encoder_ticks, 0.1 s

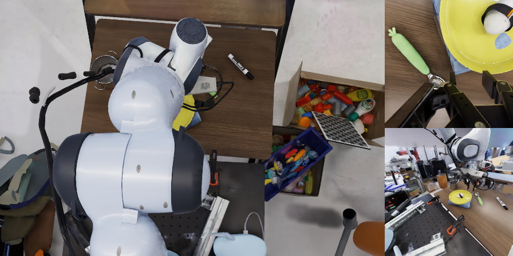R joints 7 32 -7 -119 22 151 -33, 584 6 83, 1 12 -99, -25 96 11, 40. Camera 209 -75 1169, 20 3 -98, 8 -100 -1
2129,2413,1963,697,2302,3762,1671,40

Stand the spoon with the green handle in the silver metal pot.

2027,2365,2020,623,2308,3829,1438,40
